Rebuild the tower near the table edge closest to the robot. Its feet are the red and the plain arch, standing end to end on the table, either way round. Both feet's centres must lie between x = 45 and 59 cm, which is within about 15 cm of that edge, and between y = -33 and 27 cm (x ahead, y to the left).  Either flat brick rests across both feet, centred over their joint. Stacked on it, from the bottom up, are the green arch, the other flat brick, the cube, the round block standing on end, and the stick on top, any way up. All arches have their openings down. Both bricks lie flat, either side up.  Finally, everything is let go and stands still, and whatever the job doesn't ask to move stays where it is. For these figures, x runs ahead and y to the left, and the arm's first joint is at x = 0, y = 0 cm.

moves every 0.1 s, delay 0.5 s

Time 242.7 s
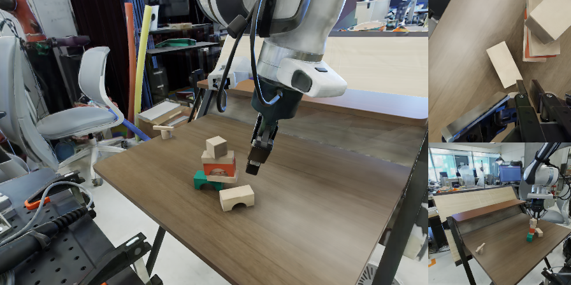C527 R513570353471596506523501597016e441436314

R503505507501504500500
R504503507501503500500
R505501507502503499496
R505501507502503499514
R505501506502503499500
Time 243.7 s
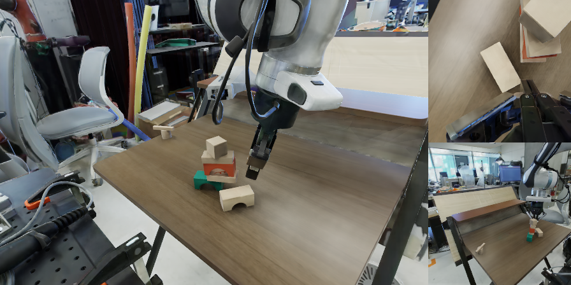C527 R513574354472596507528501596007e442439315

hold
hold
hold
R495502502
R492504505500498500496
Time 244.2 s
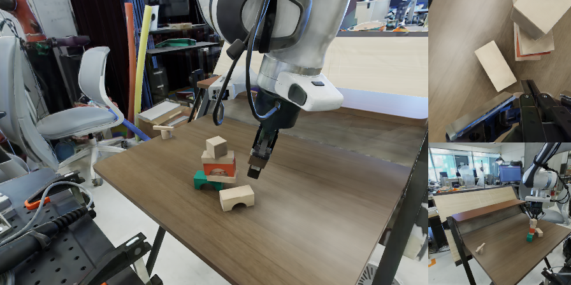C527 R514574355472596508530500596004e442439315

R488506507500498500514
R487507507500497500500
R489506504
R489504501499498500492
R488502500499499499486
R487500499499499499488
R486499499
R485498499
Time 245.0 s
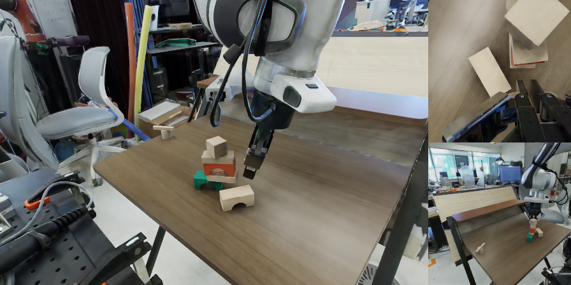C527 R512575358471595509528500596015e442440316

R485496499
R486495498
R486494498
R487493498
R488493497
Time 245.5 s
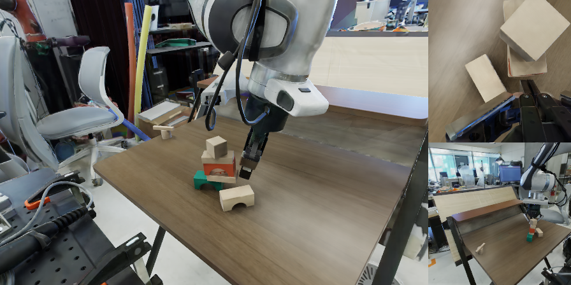C527 R510577359471595508527500596004e442440316

R489493497
R490493497
R490493497
R490493497
R491493497
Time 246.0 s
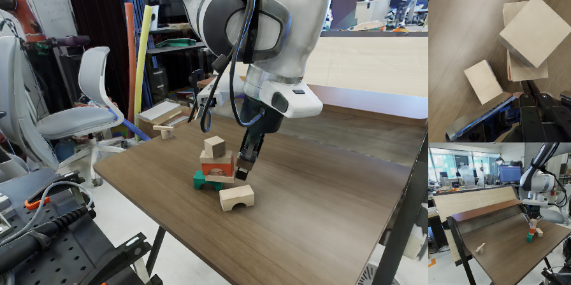C527 R508578360471595508527500596004e442440317

R494495497
R497497497
R500500497
R501501498
R502502499
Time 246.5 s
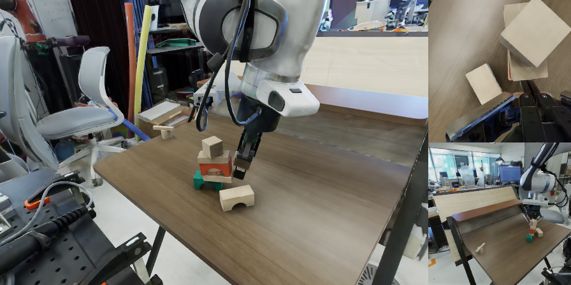C527 R507577360471595508527500596004e441438317

R502502500
R502502501
R502502501
R502502501
R502502501
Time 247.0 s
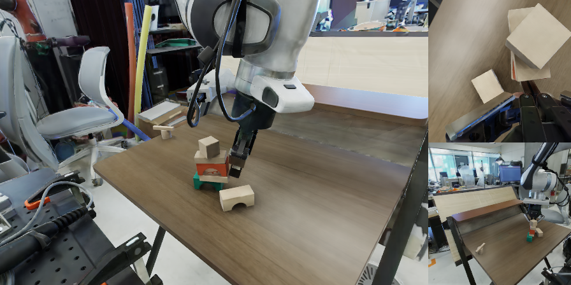C527 R505575359471596508527500596004e439436316

R502502501
R502502501
R502502501
R502502501
R502502501
R502502501
R502501501
R502500501
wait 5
R504495498
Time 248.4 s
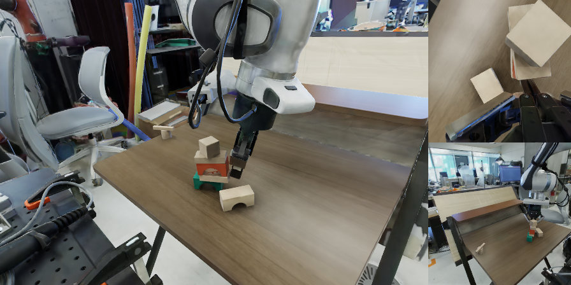C527 R506576359472596508527500596004e440437317

R509490497
R510483496500495500496
R509478496501490500514
R505475496501483499500
R502472494501477498500
R499470492500473498492
R496469492500471497486
R494469493501471497488
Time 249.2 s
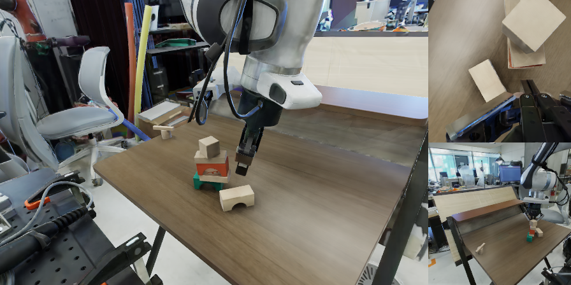C527 R509574359473596508526499597003e440436316

R491470494501471497500
R488471493501470497500
R485471491501470497500
R482471491501470497500
R481471491501470496496
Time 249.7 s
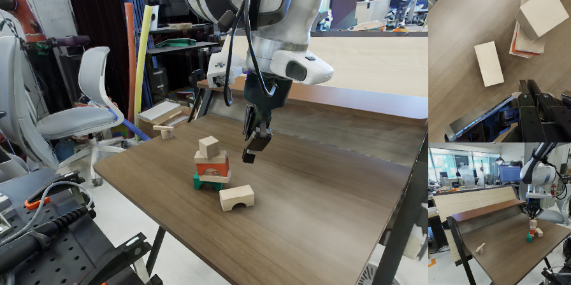C527 R512568359476597505503495600006e439434316

R479472491501470496540
R479474492501470495540
R478476493501470494540
R477478493502470494540
R474482494502470493540
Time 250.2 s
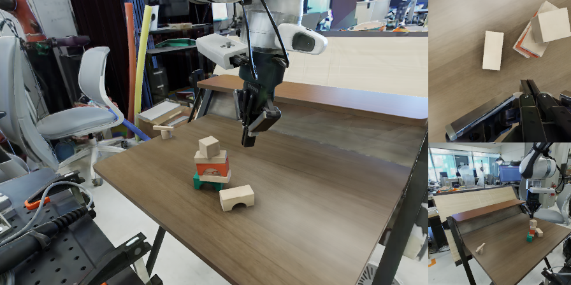C527 R512559361480598501464492593004e435429313

R473485494502470493540
R472490494502470493540
R471493495502470493540
R472499495502470493533
R474503495502470493524
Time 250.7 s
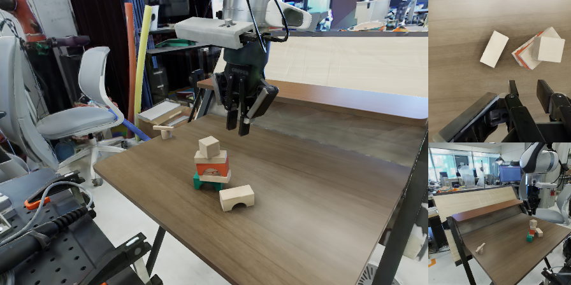C527 R507552361485599498434492575034e430422310

R478506494502471493515
R482506494502474494506
R486505494502477494500
R490501494501484495500
R492500494501488496500
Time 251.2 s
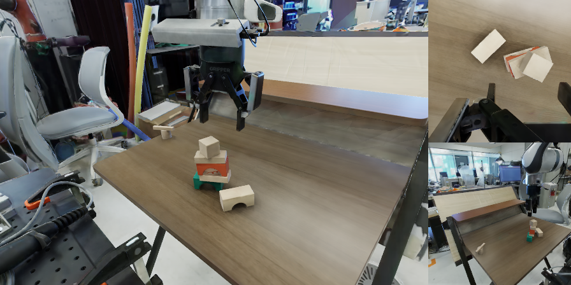C527 R500551362492600498412494548078e425417308

R494499494501491497500
R495500494501492497500
R495502494500493497500
R495502495500494497500
R495500496500495498500
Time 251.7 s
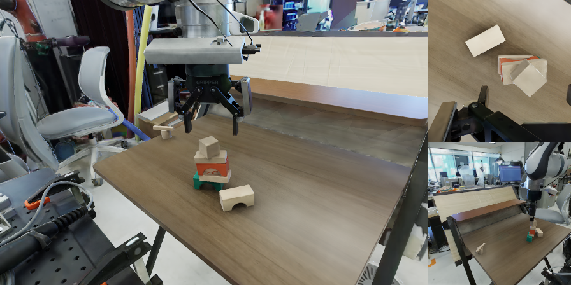C527 R496556363497600499403497525089e424416308

R496499497500496498500
R497498497500496498500
R498498497500497498500
R498498497500497498500
R498498497500498498500
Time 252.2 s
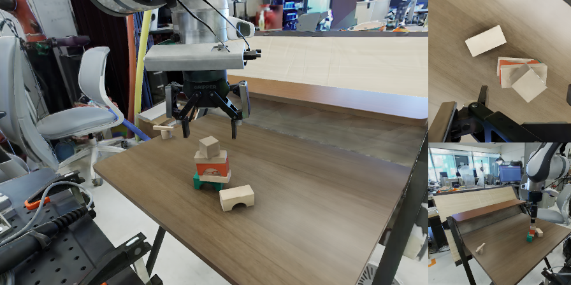C527 R495557362498600500402498518089e424416307

R498497497
R498496498
R498495498
R498496499
R499498500
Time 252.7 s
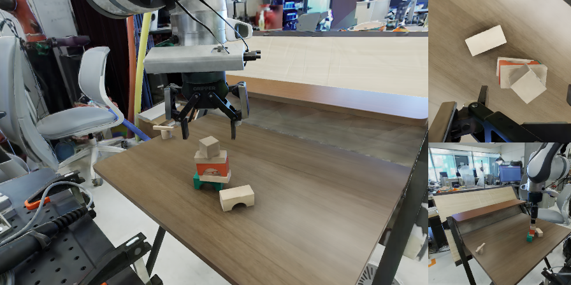C527 R495558362499600499401499516089e424416307

hold
hold
hold
hold
hold
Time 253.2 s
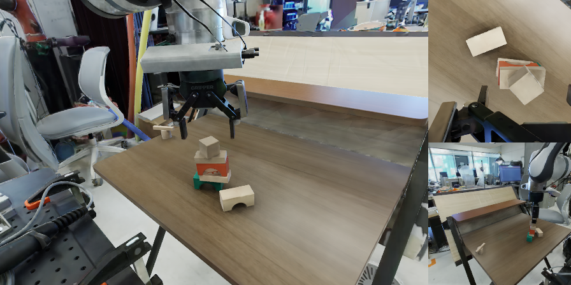C527 R494557361500600500401500514089e424416306

hold
hold
hold
hold
hold
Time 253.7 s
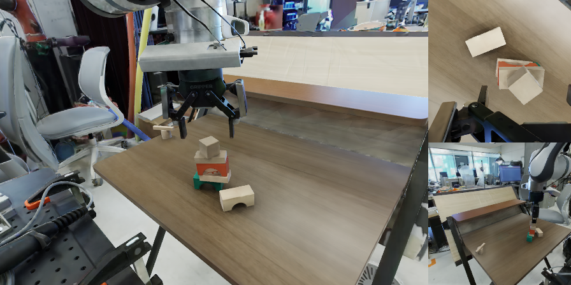C527 R494557361500600500401500515089e423415306

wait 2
R501508501
R501515501
R502522501
R503526501
R503523502
R504518502
R505510503
R506504503
R506501503
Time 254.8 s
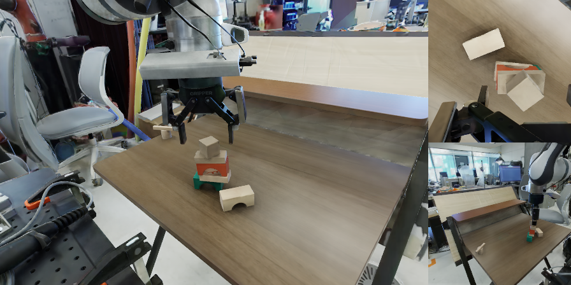C527 R493560361500600499401500515089e425417307

R506499503
R505500502
R504501501
R502501500500500500460
R501501499500500500460
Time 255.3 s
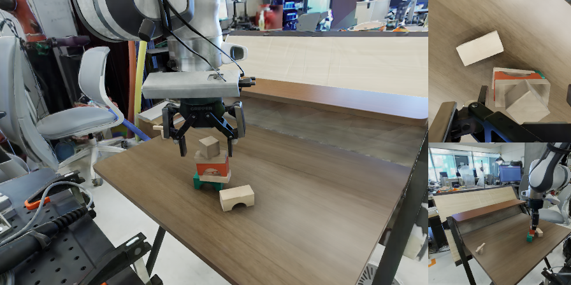C527 R493566360499600499401499515089e427419309

R500501499500500500460
R500500499500500500460
R500500499500500500460
R500499499500500500460
R500500499500500500460
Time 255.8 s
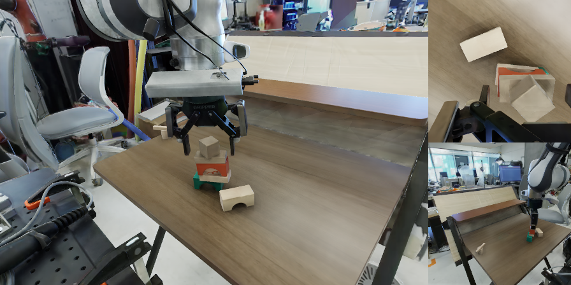C527 R494566361500600500401500515082e428420309

R500500499500500500460
hold
hold
hold
hold
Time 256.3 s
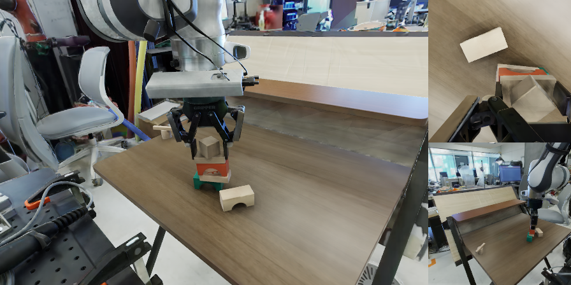C527 R494566361500600500401500515059e428420309

R499492500
R499485500500502500490
R507475502500507500490
R513466504500511500490
R525470507500515501490
R532477510499518502490
R533487511499517503490
R534502514500518503490
R536514517500519504490
R535521518500518504490
R532531517500519504490
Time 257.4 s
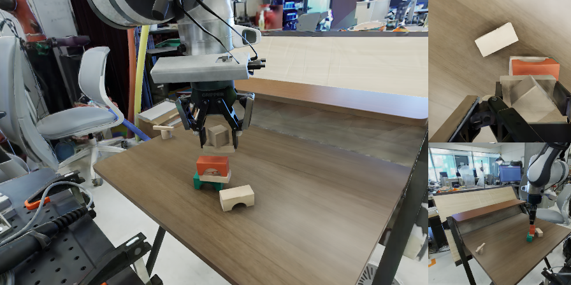C527 R501560362503600500403502525059e427419308

R528538517500519504490
R523540516500519504490
R515539514500517504490
R508535512501515503490
R504529510501513503490
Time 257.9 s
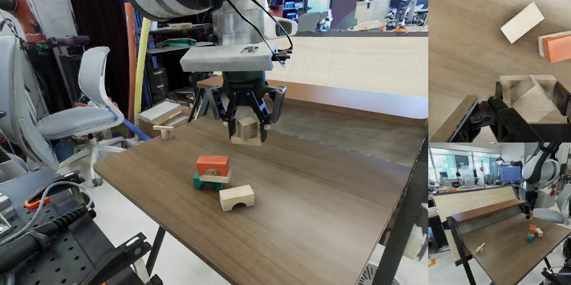C527 R515560365503600500411503545059e433425312

R502522509501511502490
R502517509501509502490
R502512509502507501490
R501510508502506501490
R501509507502505501490
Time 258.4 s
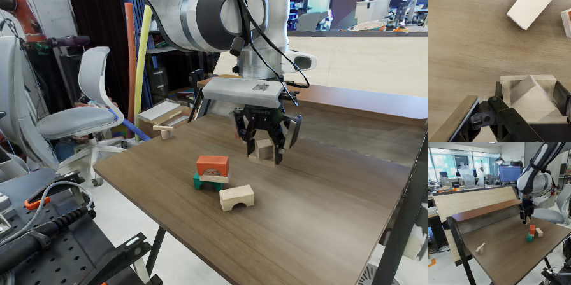C527 R522574367502600499422502562059e440438317

R500509507502504501490
R500510507502504501490
R500510507502504501490
R500508507502503501490
R500505507502503501490
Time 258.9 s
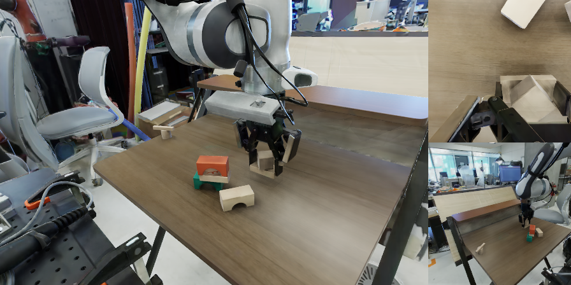C527 R522580367501600498427502568059e442443319

R500502507502502501490
R499500507
R499500507
R499500506
R499500505
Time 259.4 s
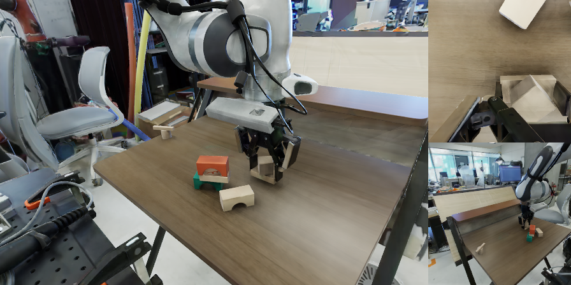C527 R522583367500600498428502570059e443445320

R499501503
hold
hold
hold
hold
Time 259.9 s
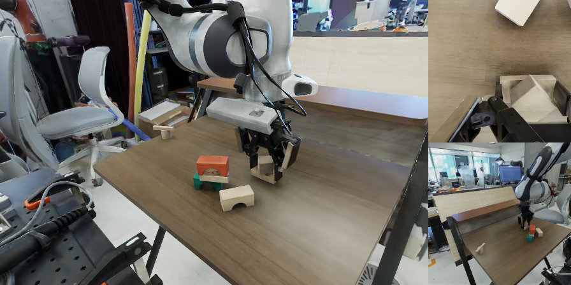C527 R523583368500600499430500571059e443445320

hold
hold
hold
hold
R500501500
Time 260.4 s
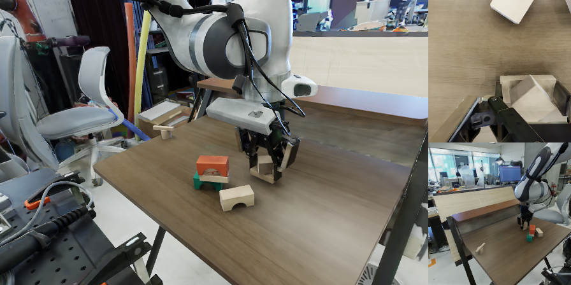C527 R522584369500600500430500572059e443446321

R500502501
R500503501
R500503501
R500503501
R500502501
R500501501500500500530
R500501501500500500530
R500500501500500500530
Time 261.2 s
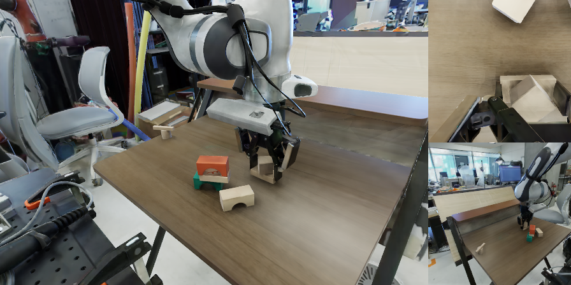C527 R523584369500600500430500571059e443446321

R500500500500501500523
R500501500500501500514
R499501500500501500505
hold
hold
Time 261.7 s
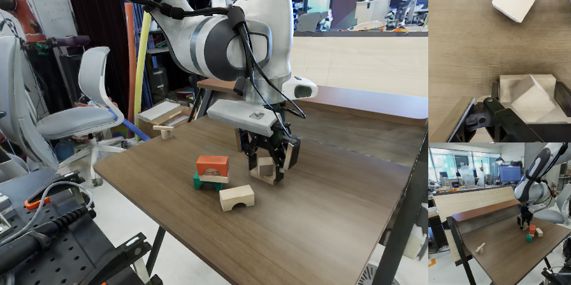C527 R523585369500600500430500571071e443447321

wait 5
R500493500500503500500
R500486500500506500500
R500474499500513500500
R498463498499518500500
R492454496499522501500
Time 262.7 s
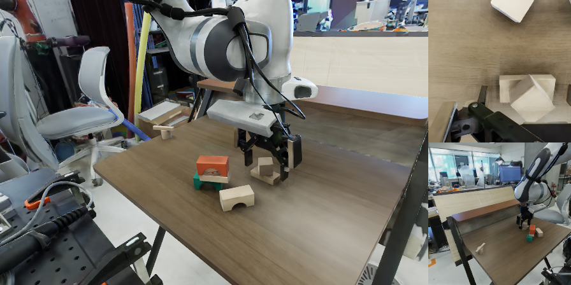C527 R523585369500600500430500571089e443447321

R486451495499524502500
R476453491499525502473
R469457487499525502473
R461464483499526502476
R454470480500526503486
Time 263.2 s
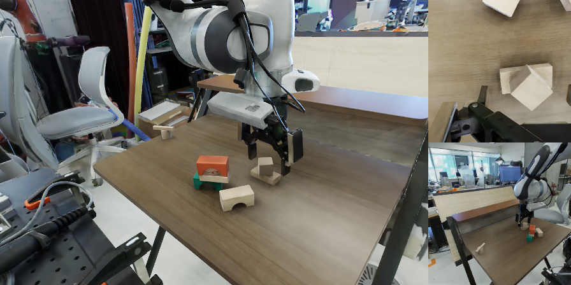C527 R524580370501600500440500580089e441444322

R450477479500526503495
R448481478500525502500
R449486479500525501500
R452490480500523500500
R460493483501518499500
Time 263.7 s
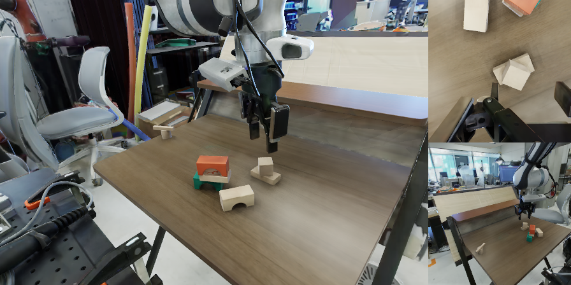C527 R520566370502600500468501595065e434434321

R466496485501515499500
R471498486501513499500
R475499487501512500500
R478499489501510500500
R481498491501508499500
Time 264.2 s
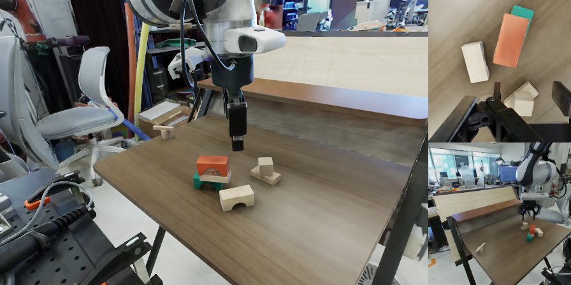C527 R506562366499600499498501600063e425425320

R485499493501506499500
R488501494501504499500
R490503494501503499500
R492504494501503499500
R493503495
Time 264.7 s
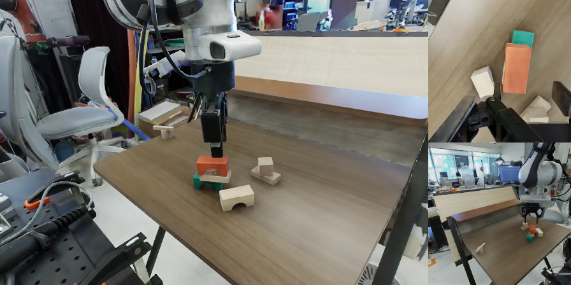C527 R498563363499600499514501599063e421422319

R494502496
R494501497
R495501497
R495500497
R496499498
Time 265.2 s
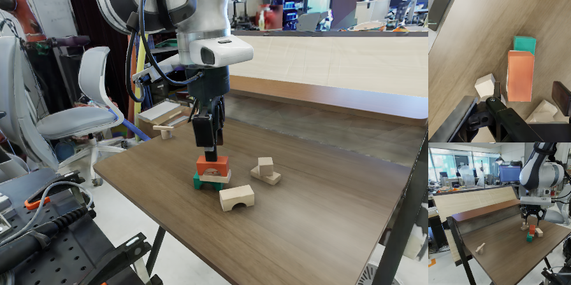C527 R496564362499600499519501598063e420421319

R497497499
R498496500
R498496501
R499497501
hold
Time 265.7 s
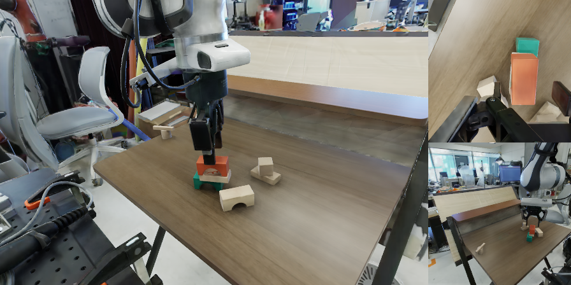C527 R496566361500600499521501598063e420421319

hold
hold
hold
hold
hold
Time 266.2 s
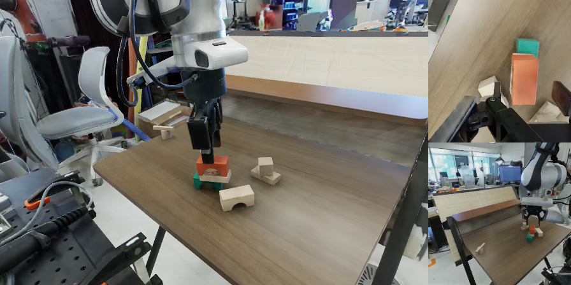C527 R495565361500600500521500598063e420420319

hold
R501505500
R501510500
R501514500
R502518500
R503517500
R505516501
R506512501
R507508502
R507506502
R507505502
